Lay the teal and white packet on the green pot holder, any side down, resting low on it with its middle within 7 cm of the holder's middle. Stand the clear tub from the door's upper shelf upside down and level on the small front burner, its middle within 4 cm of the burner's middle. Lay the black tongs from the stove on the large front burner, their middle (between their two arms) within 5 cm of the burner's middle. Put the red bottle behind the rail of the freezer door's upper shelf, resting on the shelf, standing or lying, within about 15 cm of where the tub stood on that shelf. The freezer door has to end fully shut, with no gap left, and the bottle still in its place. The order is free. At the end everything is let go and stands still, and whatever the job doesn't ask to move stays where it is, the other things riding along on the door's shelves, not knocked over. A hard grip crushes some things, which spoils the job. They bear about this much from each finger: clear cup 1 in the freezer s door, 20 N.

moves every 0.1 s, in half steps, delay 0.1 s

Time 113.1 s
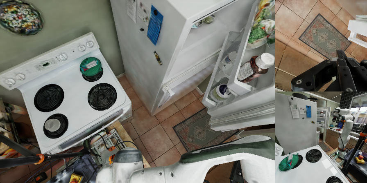C570 R614668236509598520534478591001e495638216

R532504494504498502500
R532504496504498502500
R532504494506500502500
R528504498
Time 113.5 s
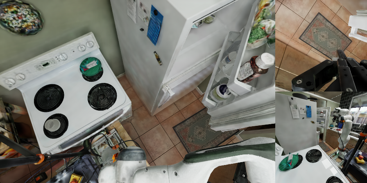C570 R617668235509597520537478590000e498639217

R522504500
R518506504504494502500
R514506506502494502500
R514506506502494502500
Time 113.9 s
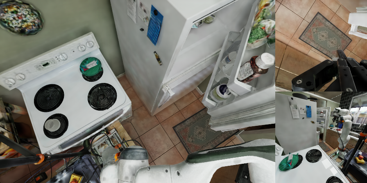C570 R618668234509597521538477590000e499640217

R514506506504494502500
R514506504
R510504500
R506502500
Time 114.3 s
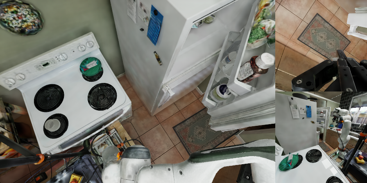C570 R620669234508597523536476590000e501641218

hold
R498496504
R496496502
R496498502
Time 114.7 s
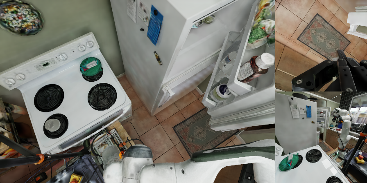C570 R620669234508597522535476591000e502641218

R496500500
R496502500
R496502500
R496502500
R496502500
R496502500
R496502500
R496502500
R496502500
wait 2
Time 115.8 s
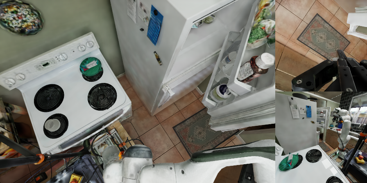C570 R620669234508597523535476591000e502641218

hold
hold
hold
hold
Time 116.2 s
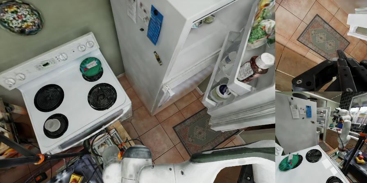C570 R619669234507597523535476590000e502641218

hold
R522508522510498494500
R537516544522496490500
R551522565534492488500
R555528571540488489500
R561530569542486487500
